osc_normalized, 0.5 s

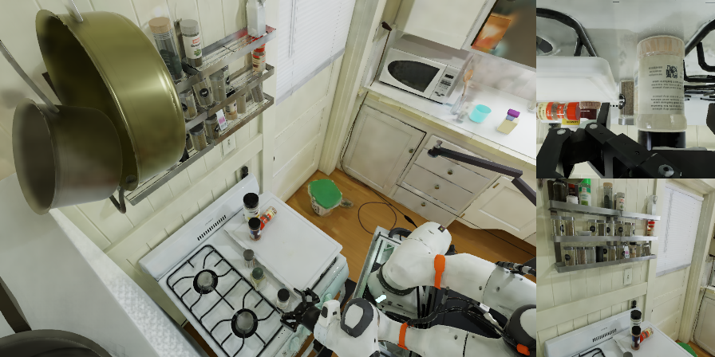R 325 267 93, 86 -22 -46, 24 97 -1, 87. Camera 228 571 1165, 31 -55 -77, -87 -49 0

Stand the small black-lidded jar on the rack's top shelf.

[0.034, -0.011, -0.017, 0.000, 0.000, 0.000, -0.90]
